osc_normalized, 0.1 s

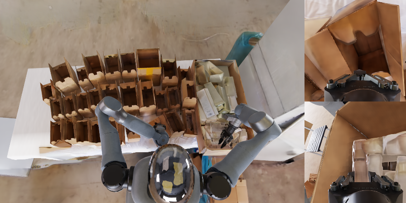R 253 -412 132, -67 30 -68, 74 21 -64, 32. L 386 31 121, 53 4 -85, -13 99 -3, 0. Camera 4 54 1440, 39 3 -92, 7 -100 0

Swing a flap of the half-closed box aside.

[0.009, 0.003, 0.052, 0.000, 0.000, 0.000, 0.59, 0.026, 0.020, 0.046, 0.000, 0.000, 0.000, 1.00]
